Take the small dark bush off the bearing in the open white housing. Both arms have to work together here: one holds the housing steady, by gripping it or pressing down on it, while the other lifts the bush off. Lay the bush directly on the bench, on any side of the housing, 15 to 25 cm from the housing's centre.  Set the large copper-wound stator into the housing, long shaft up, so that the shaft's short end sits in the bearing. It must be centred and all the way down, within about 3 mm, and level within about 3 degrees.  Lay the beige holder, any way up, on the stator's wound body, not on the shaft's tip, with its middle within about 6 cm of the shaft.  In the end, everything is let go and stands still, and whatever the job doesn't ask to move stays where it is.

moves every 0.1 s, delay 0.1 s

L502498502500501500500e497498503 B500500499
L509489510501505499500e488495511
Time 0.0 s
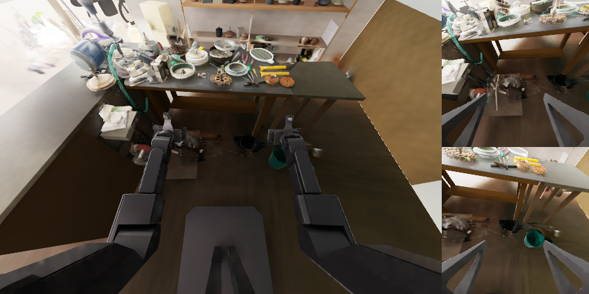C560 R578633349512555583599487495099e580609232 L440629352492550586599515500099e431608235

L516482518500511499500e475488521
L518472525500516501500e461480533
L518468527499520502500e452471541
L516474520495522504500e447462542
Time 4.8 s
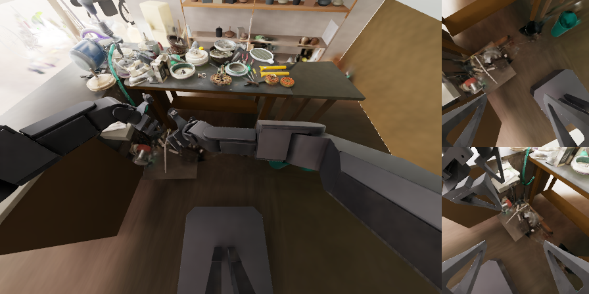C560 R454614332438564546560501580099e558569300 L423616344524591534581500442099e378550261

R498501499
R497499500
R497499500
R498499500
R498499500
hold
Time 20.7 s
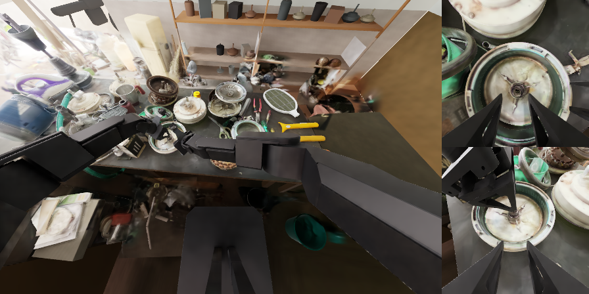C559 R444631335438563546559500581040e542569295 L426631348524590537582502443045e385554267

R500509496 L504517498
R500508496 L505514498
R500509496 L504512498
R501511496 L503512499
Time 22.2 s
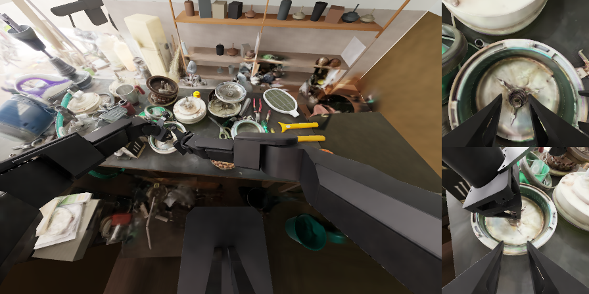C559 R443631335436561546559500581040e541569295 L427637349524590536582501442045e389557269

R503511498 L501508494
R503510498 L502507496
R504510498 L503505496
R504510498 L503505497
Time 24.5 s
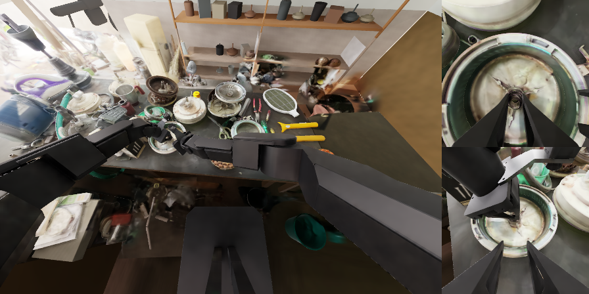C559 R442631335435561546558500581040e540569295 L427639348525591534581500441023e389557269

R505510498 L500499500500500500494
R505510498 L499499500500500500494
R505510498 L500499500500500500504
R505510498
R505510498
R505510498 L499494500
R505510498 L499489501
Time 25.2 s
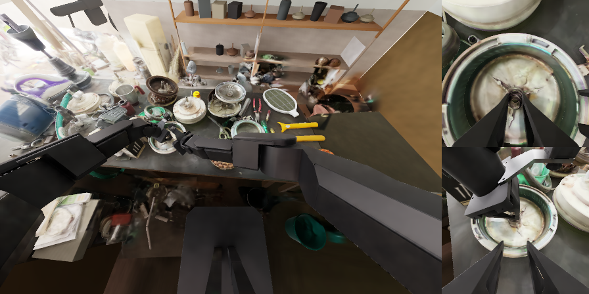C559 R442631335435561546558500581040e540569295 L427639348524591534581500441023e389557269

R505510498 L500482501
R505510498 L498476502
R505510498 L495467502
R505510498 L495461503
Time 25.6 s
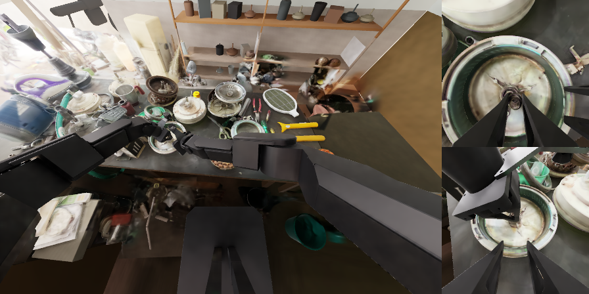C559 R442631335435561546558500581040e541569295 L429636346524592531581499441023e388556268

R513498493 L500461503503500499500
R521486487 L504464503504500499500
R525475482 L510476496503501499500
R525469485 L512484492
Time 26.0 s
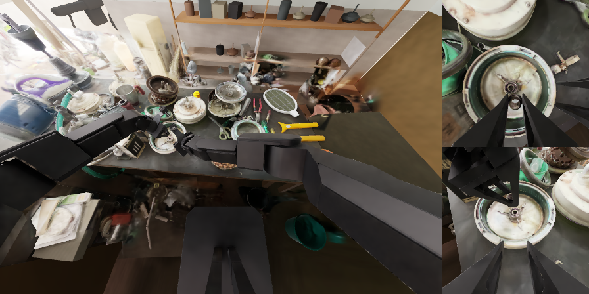C559 R447629332438564546560501580040e545570295 L429625345524592532581499442023e384552265

R519465485501497502500 L513489489
R519464489502497503500 L514493485
R526465495503498502500 L515497481
R531470496 L516498481
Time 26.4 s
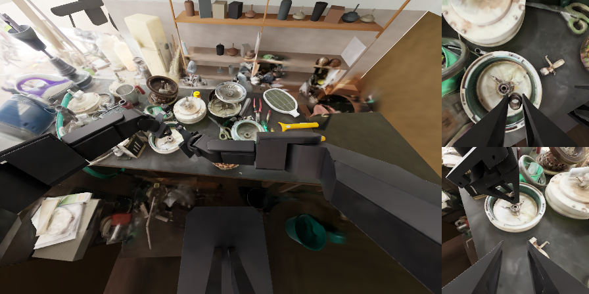C559 R456621326437564544559502581040e558569296 L435622342525591534581500442023e383552264

R533471497 L517497483
R531470496502498502500 L515497483
R531470496 L515498482
R533471499 L516498481
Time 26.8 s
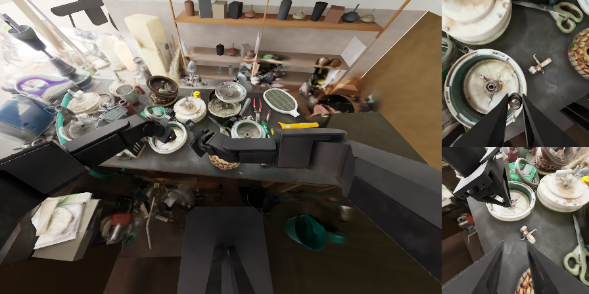C559 R470613323437564544558502581040e574565297 L442622335525591534581499442023e383555261

R533470500 L516498482
R533471500 L518498482
R535474501502502501500 L519499481
R536477501502503501500 L520500480
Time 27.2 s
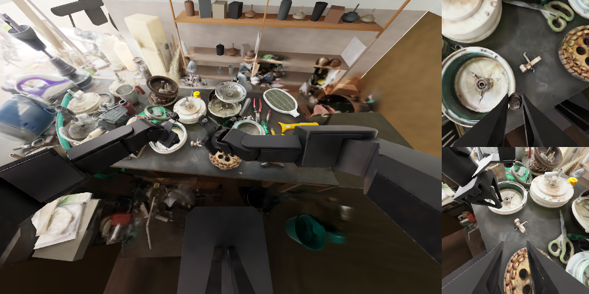C559 R483606322438564545559501581040e587561295 L447621329524591535582501443023e383557259

R535479500501503502500 L522500480
R537481502501504501500 L523502482
R538483503502505501500 L522504483
R537485501501505501500 L520506484
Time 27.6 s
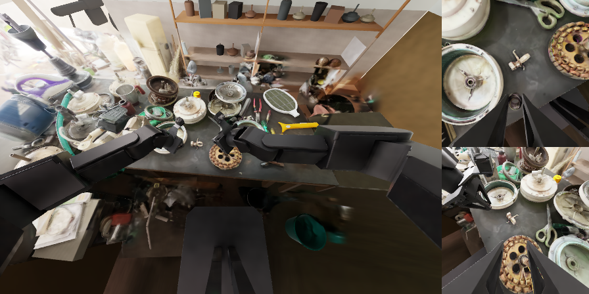C559 R495603322440564548562500578040e598557291 L453622324524591535582501443023e384559258

R538487501501505501500 L516508486
R539487501501505501500 L514510489
R539489500500505501500 L511511490
R539490499500505501500 L508515493
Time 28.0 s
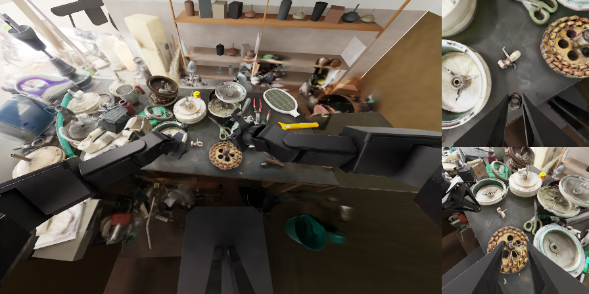C559 R510600324444564552568500573040e610553285 L457625320524591535581501442023e386562258

R538490499500505501500 L505519495
R538490499500505501500 L503521497
R538490499501505501500 L498525498
R539489499501505500500 L499526498
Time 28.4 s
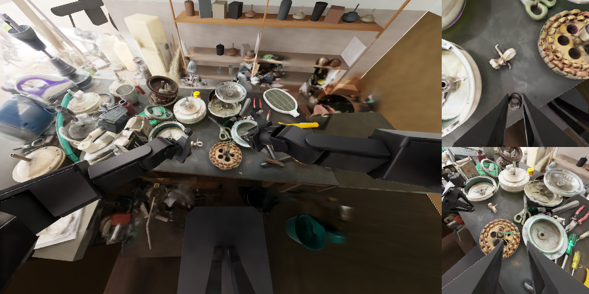C559 R525598324448564556573500568040e620548277 L460631318526590535581500441023e388565258

R539490499500505500500 L498527498
R538489500500505501500 L499521498
R534490500501505500500 L498514499
R530491500501504500500 L499509500
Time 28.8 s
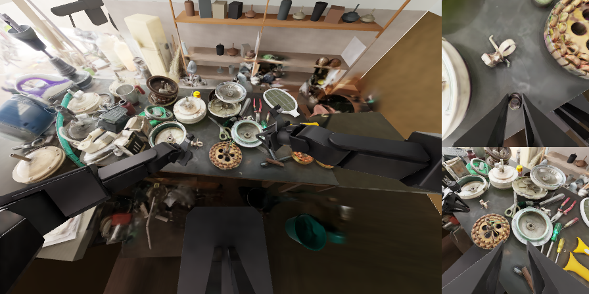C559 R539597324452565559577500563040e629542269 L460639318525590535581500442023e390568258

R522492499501503501500 L499508499
R515493500 L500506498
R512493499 L500506498
R511493499500501501500 L500507499
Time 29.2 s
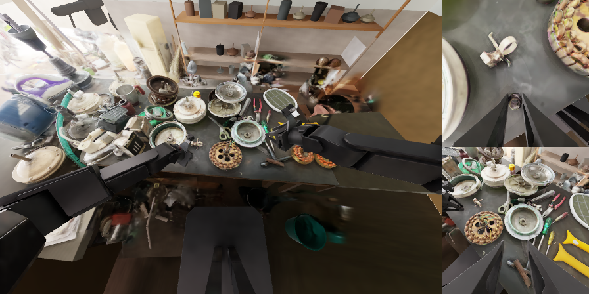C559 R547596323454565561579500561040e634538264 L459641318525590535581500442023e390569258

R514493501 L501508498
R512493501501502500500 L500507498
R510494501 L500506498
R510494501501502500500 L500506499
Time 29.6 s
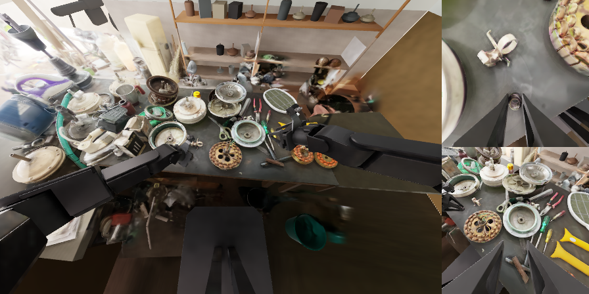C559 R551595323455565561580500560040e635536261 L459642318525590535581500442023e391569258

R511494501 L500506498
R509494501 L501506498
R507494501 L500505498
R504495501 L500503498
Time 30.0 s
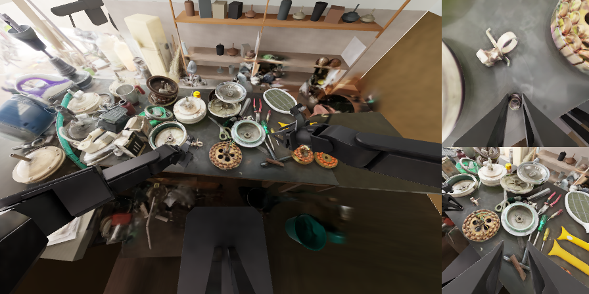C559 R553595323455565561581500559040e636534260 L459643318525590535581500442023e391569258

R502495501 L501502498
R502495501 L501502498
R502495501 L501502499
R502495501
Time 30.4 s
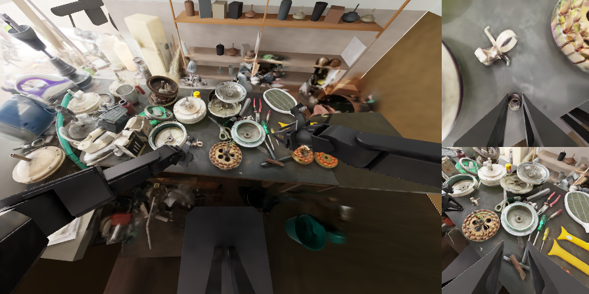C559 R553595323455565562581500559040e637534259 L460644318525590535581500441023e391570258

R503496500
R502497500
hold
R498498500
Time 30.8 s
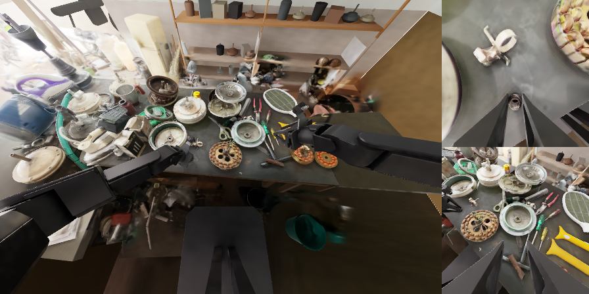C559 R555594324456565562581499558040e637533259 L459644318525591535581500442023e391570258

R498499499
R498499499
hold
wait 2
L500499500500500500527
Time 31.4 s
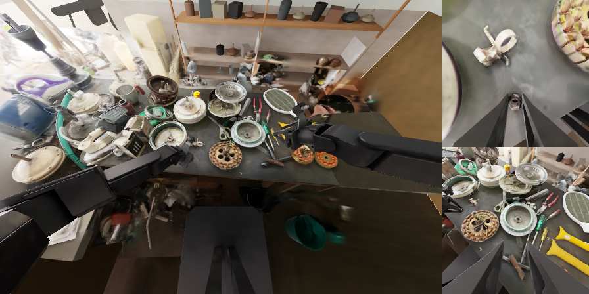C559 R554594323456565562581500558040e637533259 L459644318525591535581500441023e391570258

L500499500500500500527
L500499500500500500519
hold
hold
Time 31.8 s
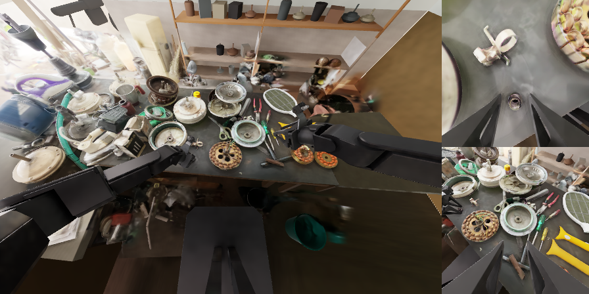C559 R554594323456565562581500558040e637533259 L459644318525591535581500441048e391570258

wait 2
L500494500
L500488500
L504475501
L508462503
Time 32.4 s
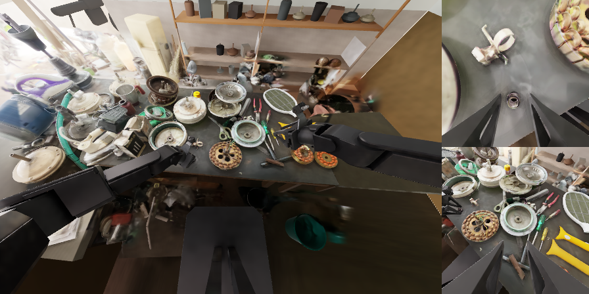C559 R554594323456565562581500558040e637533259 L461643316524592532581499441048e391569258

L512452505
L515445510503500499500
L528448511505504496500
L538456508507507493500
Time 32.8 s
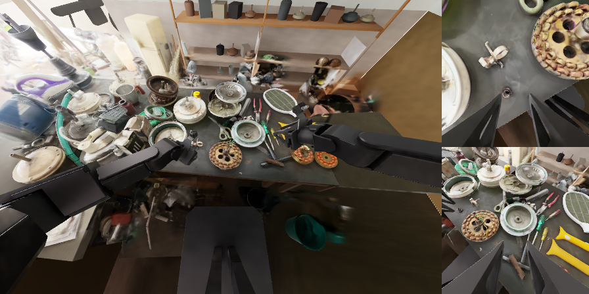C559 R554594323456565562581500558040e637533259 L465629316524592532581500441048e391568260

L541469504506508493500
L543476503506508493500
L539479504506507494500
L536483502505507495500
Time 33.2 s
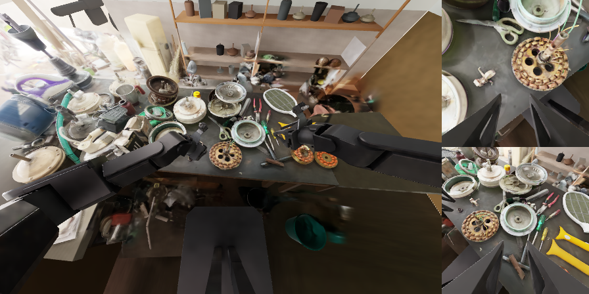C559 R554594323456565562581500558040e637533259 L479620317534587535575497434048e395570264

L533485502504507495500
L527486503504506496500
L520487504504504497500
L515490503503503498500
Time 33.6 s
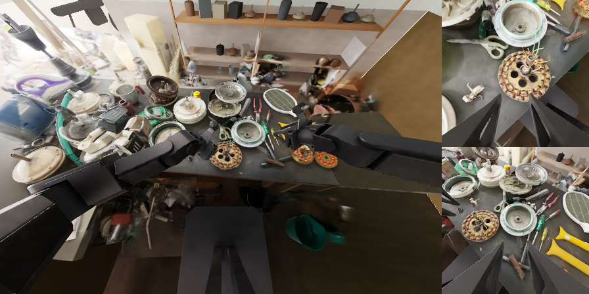C559 R554594323456565562581500558040e637533259 L490616317541584536570496428048e400572267

L514491503502503498500
L512491503502503498500
L510491504503502498500
L508493503502502498500
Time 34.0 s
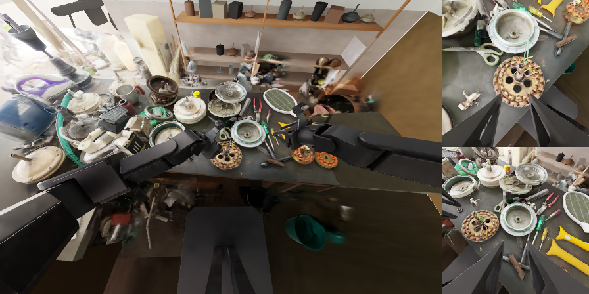C559 R554594323456565562581500558040e637533259 L496614317545582536567496426048e403573269

L508493503
L509493503502501499500
L508492504
L505494503
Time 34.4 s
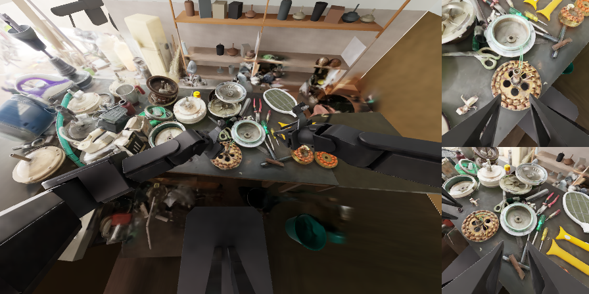C559 R554594323456565562581500558040e637533259 L498613317547581536565496424048e404574270

L502495504
L501495504
L501495504
L501495504
L501495504
L501496503
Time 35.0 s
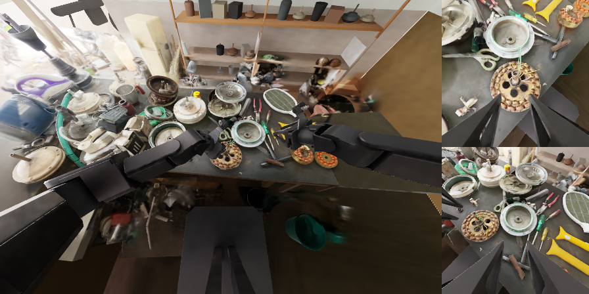C559 R554594323456565562581500558040e637533259 L499613317547580536565496424048e405574270

L500498502
hold
hold
L504507504499501499500
L508515509497500498500
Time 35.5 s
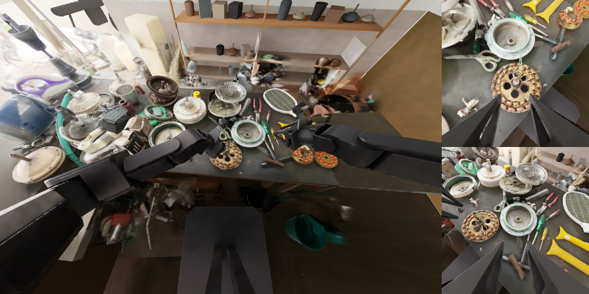C559 R554594323456565562581500558040e637533259 L500612318548579537564497424048e406574271

L509520511496499498500
L507519511497499499500
L503516508497499499500
L502513507497499499500
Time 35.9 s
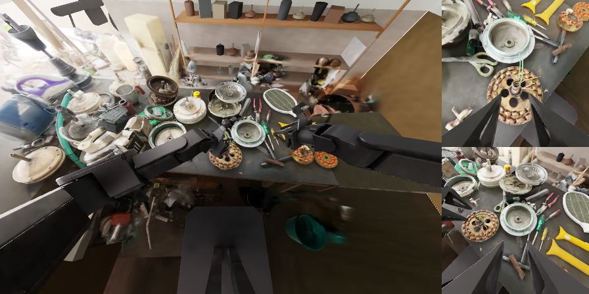C559 R554594323456565562581500558040e637533259 L503618321550579535564492424048e409576272

L501511505
L502509505
L502508505498499499500
L503508504
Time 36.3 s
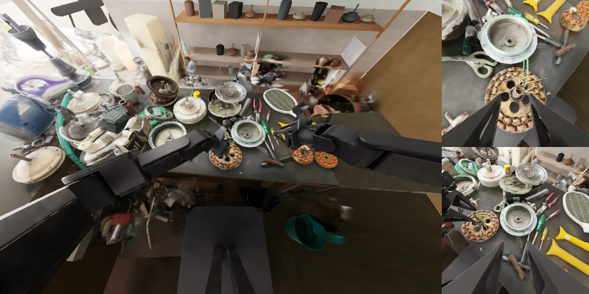C559 R554594323456565562581500558040e637533259 L505621323551579533565490424048e410577273

L502508505
L501507504498499500500
L500504502
L499502501
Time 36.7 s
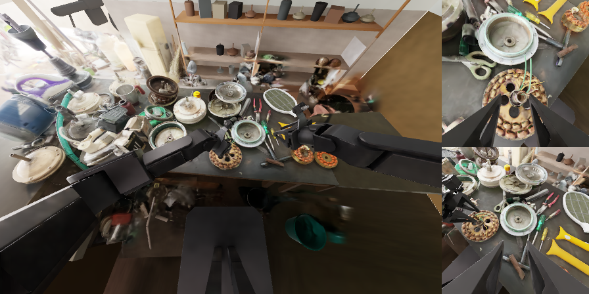C559 R554594323456565562581500558040e637533259 L506623324551579533565489425048e412577274

hold
hold
hold
hold
hold
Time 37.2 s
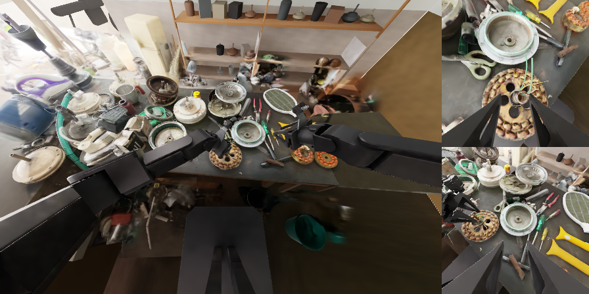C559 R554594323456565562581500558040e637533259 L506624324551580532565488425048e412577274

hold
hold
L500500500500500500460
L500500500500500500460
L500500500500500500465
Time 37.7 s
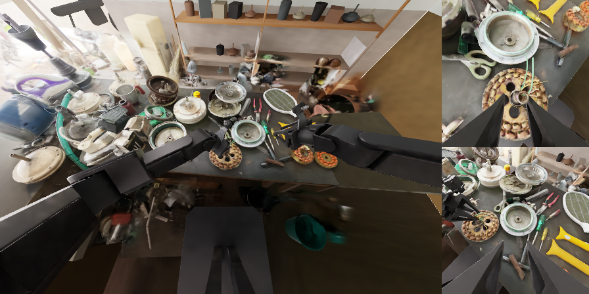C559 R554594323456565562581500558040e637533259 L506624324552580532565488425015e412577274

L499500501500500500485
L499500501500500500486
L499500501500500500486
L499500501500500500486
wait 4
L499493501
L499486501
L500475500
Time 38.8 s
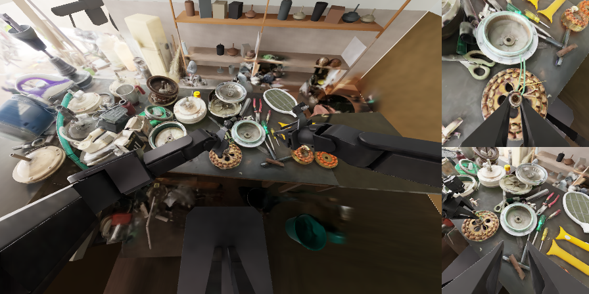C559 R554594323456565562581500558040e637533259 L506624324551580531565488425014e412577274

L502465500
L504456501504498497490
L507449504506496496490
L513444505508492494490
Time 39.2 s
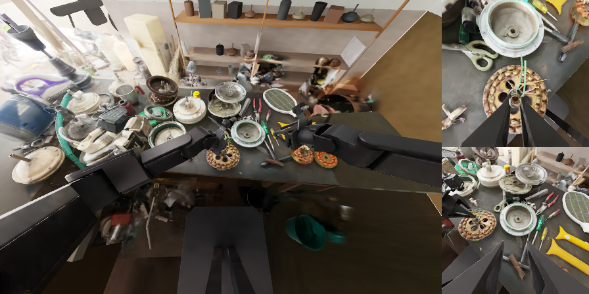C559 R554594323456565562581500558040e637533259 L501623323543586528571487430014e412576274

L519440505510489492490
L526438502510489490490
L530441498509490490490
L529450497508497490490
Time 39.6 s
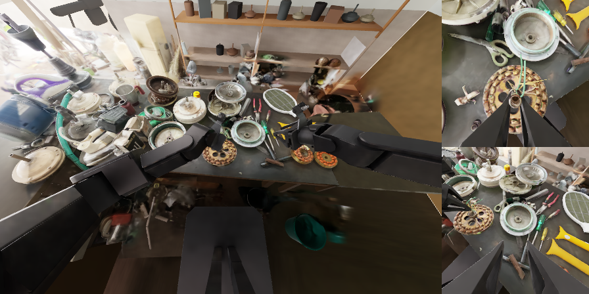C559 R554594323456565562581500558040e637533259 L498616325532586539585492448014e414578274

L524458498508503490490
L516464501507503492490
L513466503507502493490
L513466503507503493490
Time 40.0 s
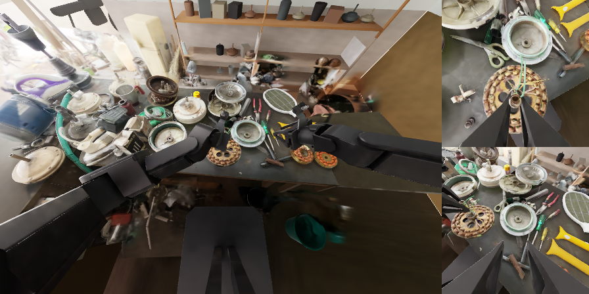C559 R554594323456565562581500558040e637533259 L502613323533585540586490450014e417580274

L513466503508503493490
L512469503507502494490
L509477502505502496490
L506487502503501498490
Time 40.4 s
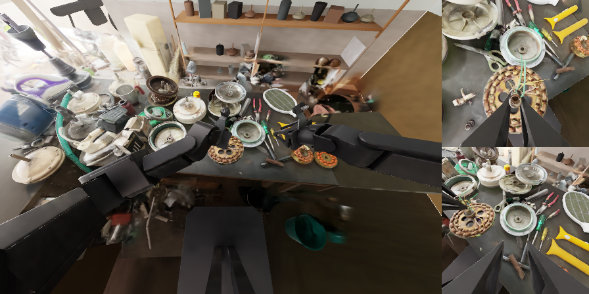C559 R554594323456565562581500558040e637533259 L504607324538582543585488448014e417580274

L503493503
L502496502
L501497501
L501497501
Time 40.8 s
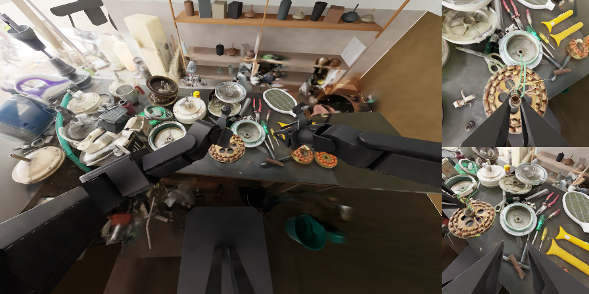C559 R554594323456565562581500558040e637533259 L505605324539581545584488448014e417579275

L501498501
L501498501
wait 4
L488500503
L476500507499500501490
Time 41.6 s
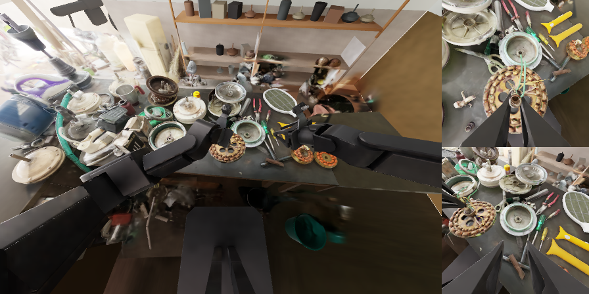C559 R554594323456565562581500558040e637533259 L505604324540580545584488447014e416579275

L461501510498498503490
L451504514499496505490
L452505515499496505490
L455504514499497504490
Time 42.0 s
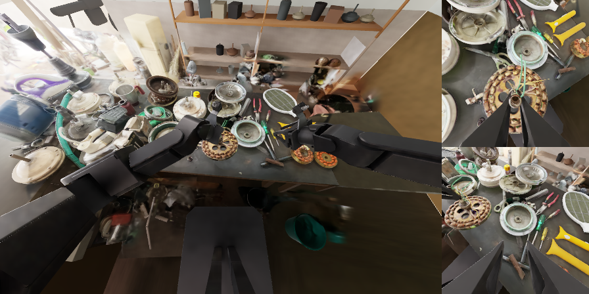C559 R554594323456565562581500558040e637533259 L492603328537581545585490448014e408575272

L458503513498498504490
L457504513498497504490
L451506516498496505490
L448507517498495505490
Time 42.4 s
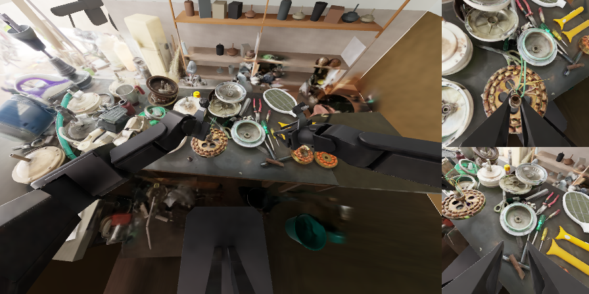C559 R554594323456565562581500558040e637533259 L484602330537582543584490447014e400570270

L447507517498495505490
L448506517498495505490
L448505517498495505490
L448504516498495505490
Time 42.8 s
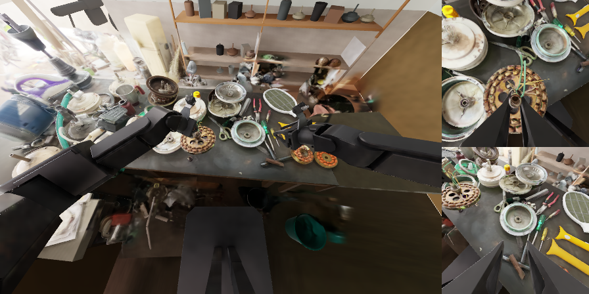C559 R554594323456565562581500558040e637533259 L470603334534584543585492447014e392565266

L445504516498494505490
L443504517498494505490
L443504517498494505490
L441503517498493505490
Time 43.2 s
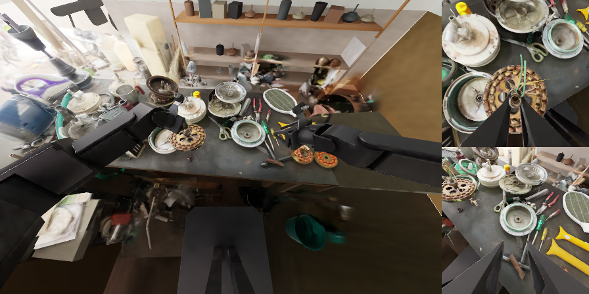C559 R554594323456565562581500558040e637533259 L458604338531585543585495448014e387559264

L440502517498493505490
L440502517498493505490
L440503517498493505490
L443504515498493505490
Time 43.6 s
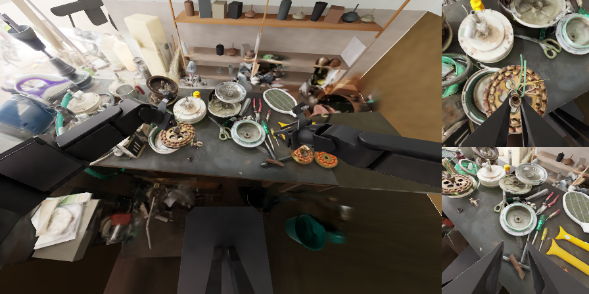C559 R554594323456565562581500558040e637533259 L445604342528586542585497448014e383554262

L447504513498493504490
L453503510498493503490
L459505508498493503490
L463507507498494503490
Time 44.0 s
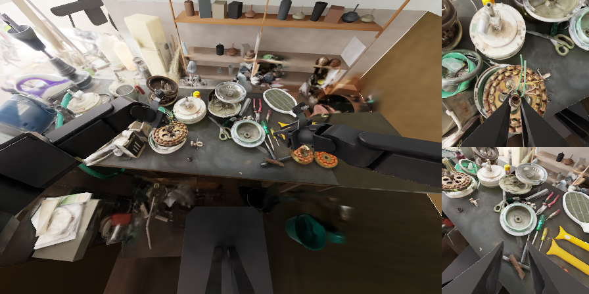C559 R554594323456565562581500558040e637533259 L436606345526587542586499449014e381552261

L466507506499494502490
L469508504499494502490
L472509502498494503490
L474511499497495503490
